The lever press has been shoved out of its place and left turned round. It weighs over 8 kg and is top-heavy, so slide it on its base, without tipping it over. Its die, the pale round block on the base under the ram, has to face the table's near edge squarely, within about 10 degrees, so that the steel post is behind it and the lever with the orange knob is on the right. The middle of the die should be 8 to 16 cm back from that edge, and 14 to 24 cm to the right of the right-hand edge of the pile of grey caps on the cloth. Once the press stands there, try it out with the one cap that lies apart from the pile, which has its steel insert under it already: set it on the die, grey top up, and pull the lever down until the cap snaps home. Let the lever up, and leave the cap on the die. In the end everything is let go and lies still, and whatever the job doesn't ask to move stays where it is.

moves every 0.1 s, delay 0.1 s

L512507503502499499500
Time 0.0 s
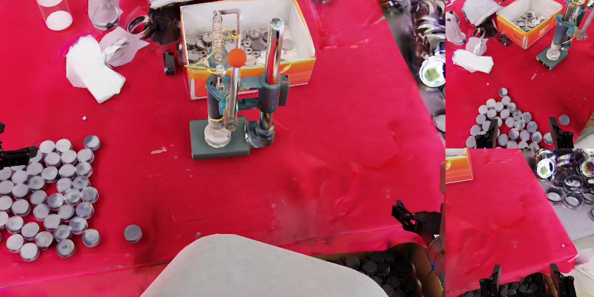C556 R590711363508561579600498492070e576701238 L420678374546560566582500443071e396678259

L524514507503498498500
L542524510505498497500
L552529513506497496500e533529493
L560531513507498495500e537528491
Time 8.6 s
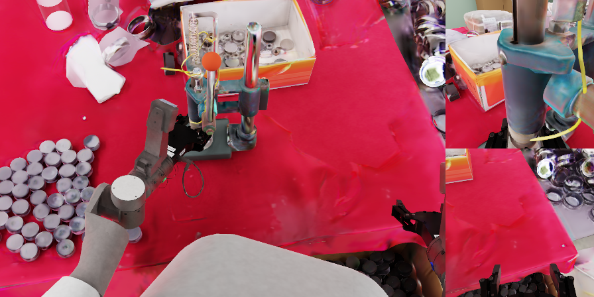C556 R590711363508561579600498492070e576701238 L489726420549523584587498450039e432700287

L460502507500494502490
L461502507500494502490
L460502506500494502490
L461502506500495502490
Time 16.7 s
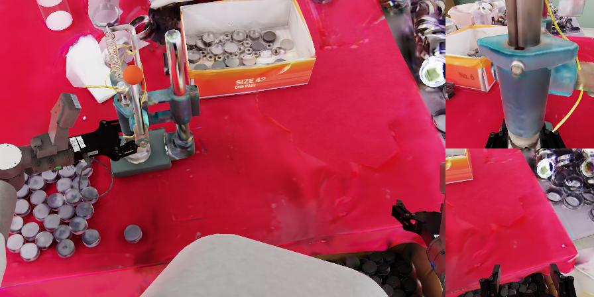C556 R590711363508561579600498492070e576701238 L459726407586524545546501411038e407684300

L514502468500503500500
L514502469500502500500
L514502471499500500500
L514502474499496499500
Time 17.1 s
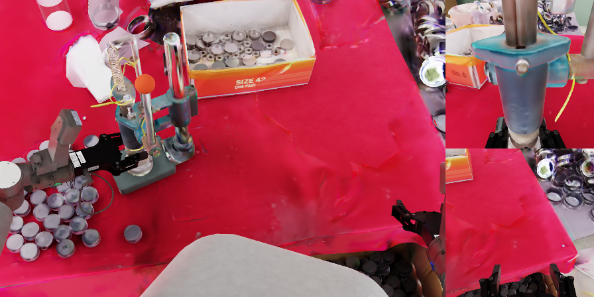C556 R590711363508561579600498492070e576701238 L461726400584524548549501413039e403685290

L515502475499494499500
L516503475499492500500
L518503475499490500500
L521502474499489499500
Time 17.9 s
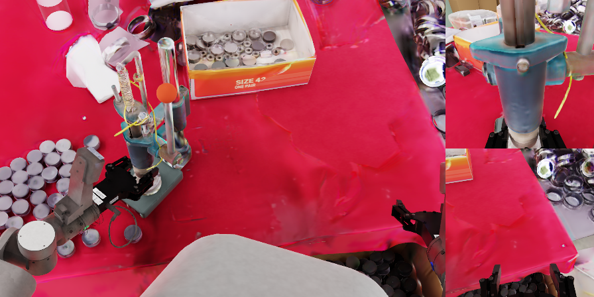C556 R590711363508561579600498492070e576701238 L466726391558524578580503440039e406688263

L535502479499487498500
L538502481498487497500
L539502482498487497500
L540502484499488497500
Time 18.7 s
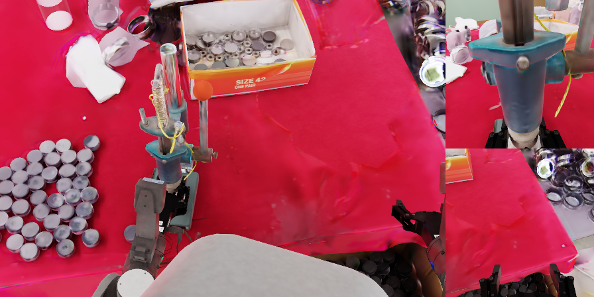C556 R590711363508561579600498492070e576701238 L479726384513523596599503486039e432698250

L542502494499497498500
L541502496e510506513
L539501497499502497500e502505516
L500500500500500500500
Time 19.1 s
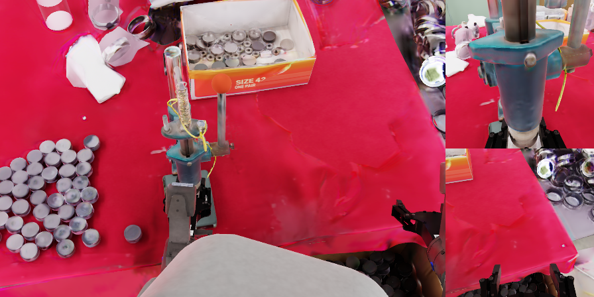C556 R590711363508561579600498492070e576701238 L486726383505523597600502495039e440700251

L500500500500500500500
L493500499
L494500500
L494500500
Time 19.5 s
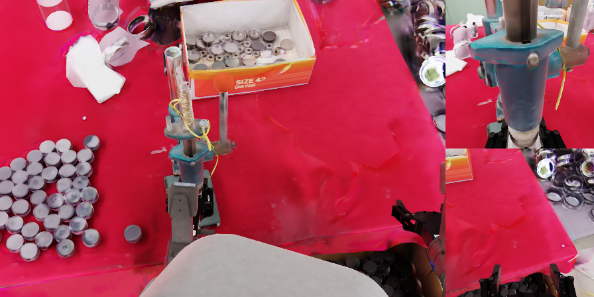C556 R590711363508561579600498492070e576701238 L487726383506524597600501493039e439700252

L494500500e504499495
L494500500e504499495
L494500500
L494500500
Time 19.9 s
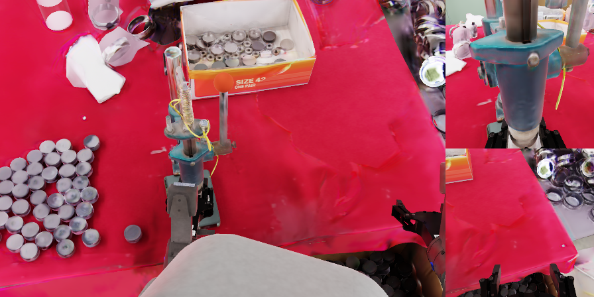C556 R590711363508561579600498492070e576701238 L487726383507524597600501493039e440700252

L494500500
L494500500500498501521
L494500500500498501521
L496500500500499500516
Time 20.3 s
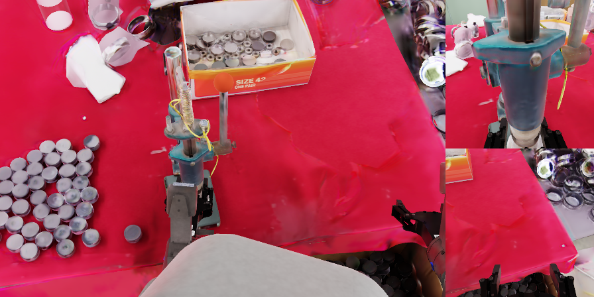C556 R590711363508561579600498492070e576701238 L486726383505523597600502495056e440700252

hold
hold
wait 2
L499497486499505500500
L498493472498511501500
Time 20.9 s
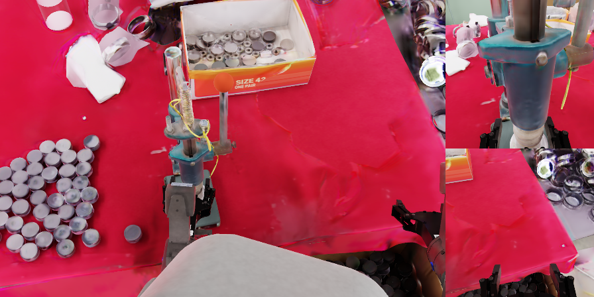C556 R590711363508561579600498492070e576701238 L486726382508524597600501492060e435697249

L485496457497517502500
L475498449497521502500
L457508458496522503500
L447517471496523503500
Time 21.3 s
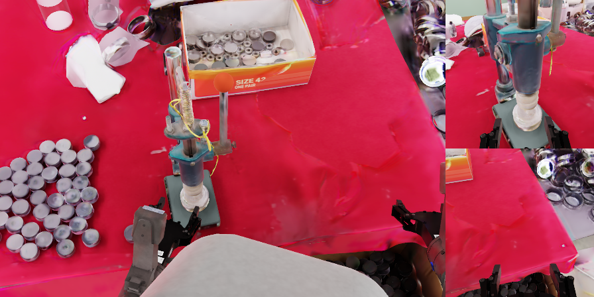C556 R590711363508561579600498492070e576701238 L475726363539528588592499460060e411682242

L438521480497522504500
L436524482496522505500
L447521486496517505500
L459517490498512504500
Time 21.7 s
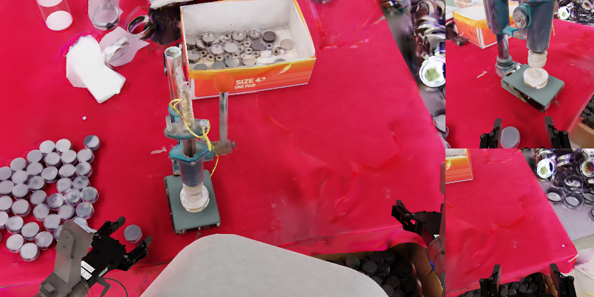C556 R590711363508561579600498492070e576701238 L455733357560533573577500436060e393667244

L480509494499507502500
L490505499
Le502502498
Le503503497
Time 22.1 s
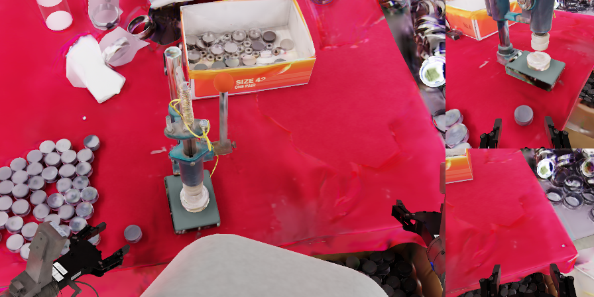C556 R590711363508561579600498492070e576701238 L451734356563534570574501433060e390664246

hold
hold
hold
L502505503
L505508505
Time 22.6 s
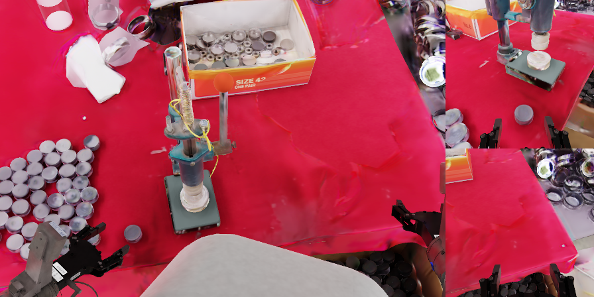C556 R590711363508561579600498492070e576701238 L451735357562534570574501433060e391665246

L509513508
L510516511
L512517513
L512517513
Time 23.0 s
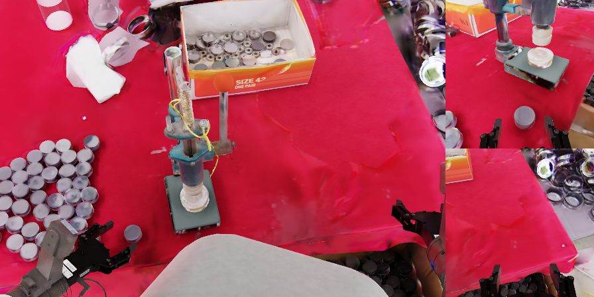C556 R590711363508561579600498492070e576701238 L454741360562535570574501433060e393671249

L511512511
L509508509
L506503505
L503501502
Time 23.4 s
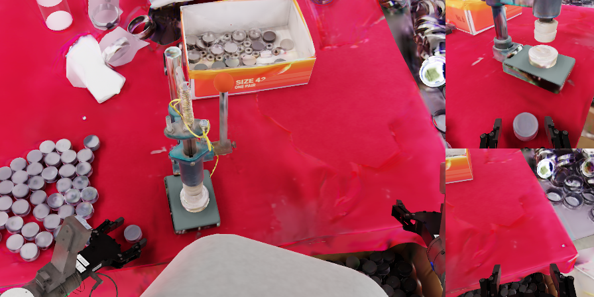C556 R590711363508561579600498492070e576701238 L458744364563534570574501433060e395675252

hold
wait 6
L500500499500500499494
L500500499500500499494
L500500500500500500488
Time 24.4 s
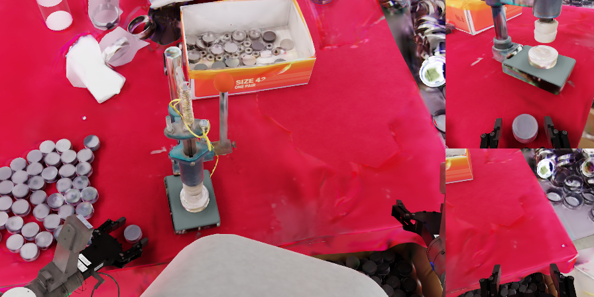C556 R590711363508561579600498492070e576701238 L458745364563534570574501433055e396676253

L500500500500500500488
L500500500500500500488
L500500500500500500488
L500500500500500500488
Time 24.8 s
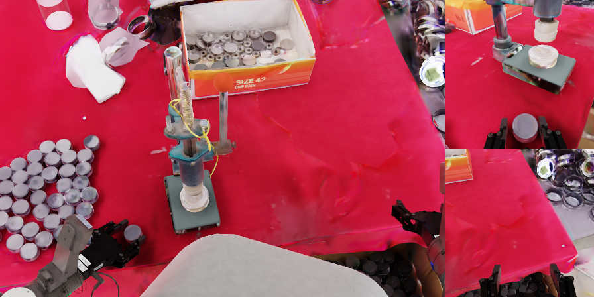C556 R590711363508561579600498492070e576701238 L458745364563534570574501433039e396676252

L500500500500500500488
L500499500500500500488
L500499500500500500494
L500500500500500500494
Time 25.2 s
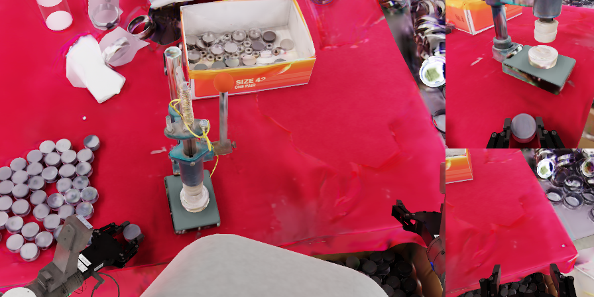C556 R590711363508561579600498492070e576701238 L458744364563534570574501433034e395675252

L501490501500500500494
L504479502500500500504
L517471508
L528470512
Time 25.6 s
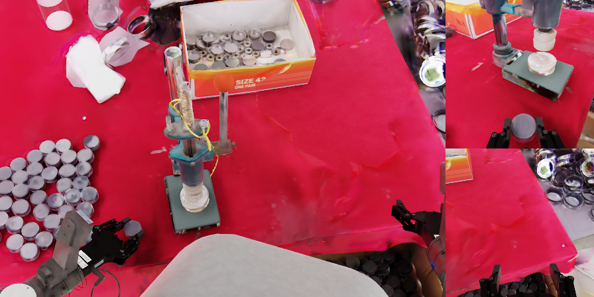C556 R590711363508561579600498492070e576701238 L462737366562535570575500434034e395676253

L540477515
L546487517
L540493514
L531493511e516519508
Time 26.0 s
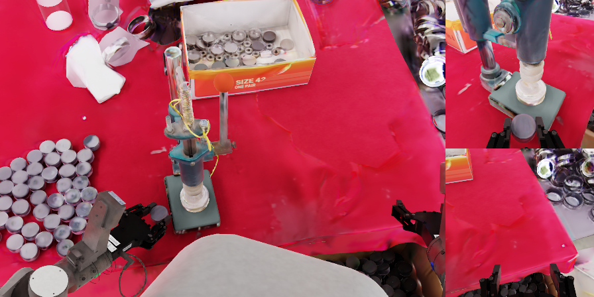C556 R590711363508561579600498492070e576701238 L476733370562535570574501433034e398679256

L516496506e511512503
L506497503
hold
hold
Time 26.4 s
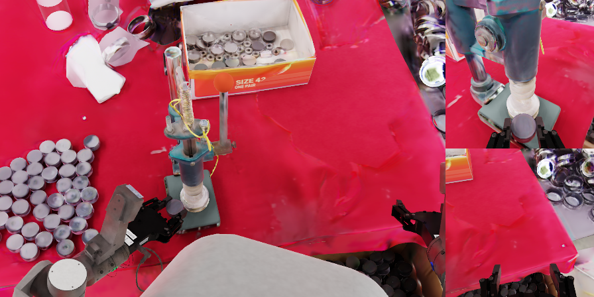C556 R590711363508561579600498492070e576701238 L480732372563534570574500433034e401683258

hold
L504500504
L506500507
L511500511
L513500514
L514499516
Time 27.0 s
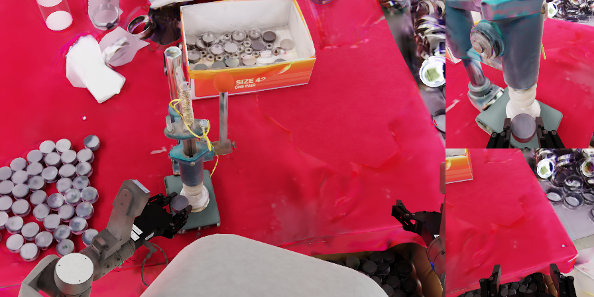C556 R590711363508561579600498492070e576701238 L484732376563535570574500433034e404687261

L514499516
L512500513
L509500510
L504502505
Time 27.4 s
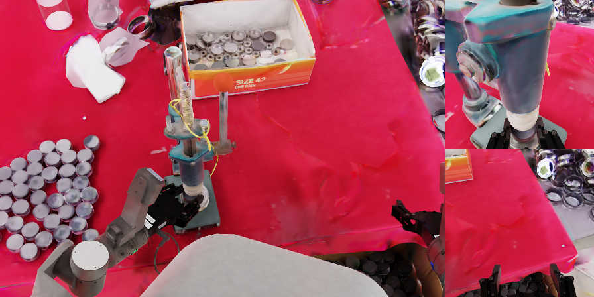C556 R590711363508561579600498492070e576701238 L488733381563534570574500433034e407690265

L502503502
L501503500
L500502500
hold
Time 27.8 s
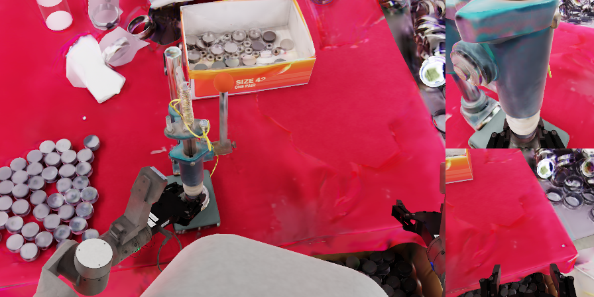C556 R590711363508561579600498492070e576701238 L489733381563534570574500433034e407690265

hold
hold
hold
L501500500500500499516
L501500500499500499516
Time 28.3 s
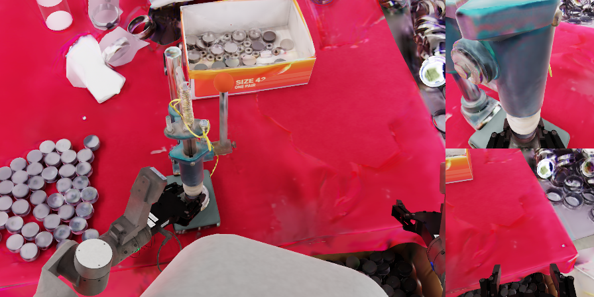C556 R590711363508561579600498492070e576701238 L489734381563534570574500433042e407690265

L500500500499500500512
hold
hold
hold
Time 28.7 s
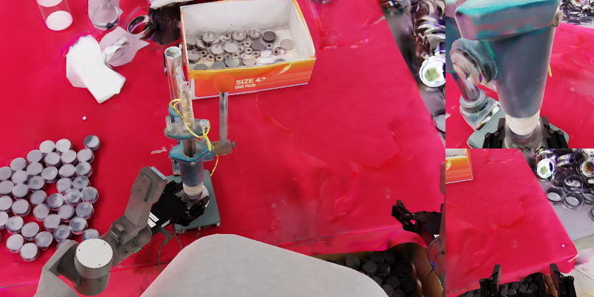C556 R589711363506561579600499493070e579700238 L488733380563534570574500433049e406689264

hold
R492492503501494501500 L494496494
R483483507503488502500 L488493487
R475471511505482502500 L480490477
R468464514507477503500 L476487471
R467460516507475503500 L474484469
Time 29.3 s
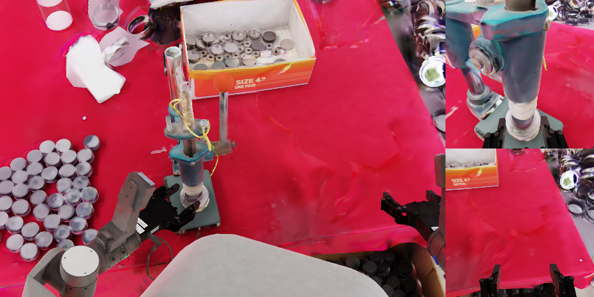C556 R578701367484555582598503517070e587698242 L482729374563534570574500433049e401683258

R468462516506476503500 L475482470
R468461516507476503500 L475480471
R468461516507475503500e535478534 L476479470
R468462516507475503500e531476538 L481484476e493473474
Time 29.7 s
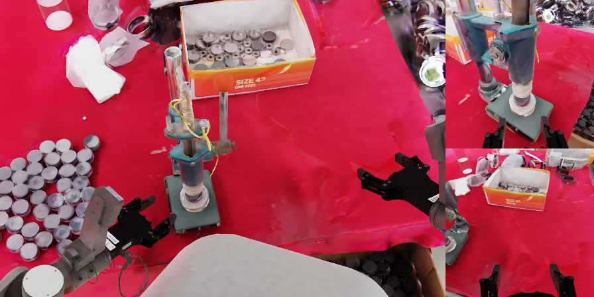C556 R563686373451546574585506552070e600691253 L472720363563534570575500433049e394672249

R469462517507476503500 L486489482e498480479
R467462517507476504500 L492494491
R467461517507476504500 L497498496
R466461517507476504500
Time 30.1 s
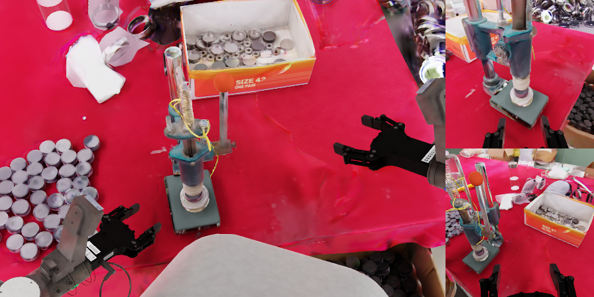C556 R549672379425536556561504579070e607682270 L468717358563535570574500433049e393666243

R465460517507476504500
R462463516506475504500
R459465516507475504500
R453478515506480503500e480466548
